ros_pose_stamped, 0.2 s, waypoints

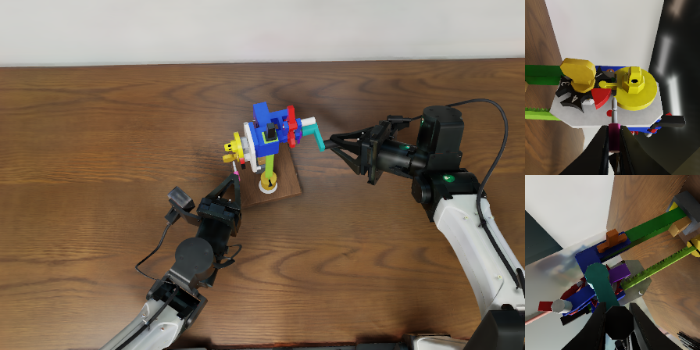R 389 -108 249, 46 82 -35, -47 -11 -87, 16. L 324 87 229, 95 -31 -4, 4 -1 100, 8. Camera 50 42 932, 38 -1 -93, -3 -100 0
right_pose: {position: {x: 0.3887, y: -0.1085, z: 0.2491}, orientation: {x: -0.742, y: 0.351, z: -0.042, w: 0.569}}
right_gripper: {position: 0.0161}
left_pose: {position: {x: 0.3244, y: 0.0874, z: 0.2291}, orientation: {x: 0.582, y: 0.424, z: 0.407, w: 0.561}}
left_gripper: {position: 0.0077}

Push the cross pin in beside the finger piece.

right_pose: {position: {x: 0.3876, y: -0.1059, z: 0.2482}, orientation: {x: -0.744, y: 0.349, z: -0.040, w: 0.569}}
right_gripper: {position: 0.0000}
left_pose: {position: {x: 0.3283, y: 0.0905, z: 0.2436}, orientation: {x: 0.566, y: 0.421, z: 0.415, w: 0.575}}
left_gripper: {position: 0.0000}
